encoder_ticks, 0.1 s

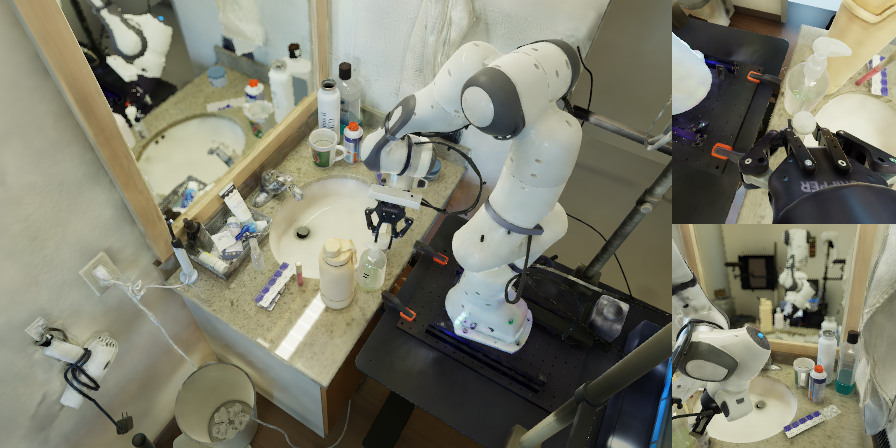R joints -33 4 10 -157 36 132 19, 289 -21 88, -16 56 -81, 96 28 0, 37. Camera -1 673 1193, 32 -50 -81, -84 -54 0
1677,2091,2166,259,2462,3546,2263,37

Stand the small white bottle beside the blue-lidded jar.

1678,2091,2165,259,2462,3546,2263,0
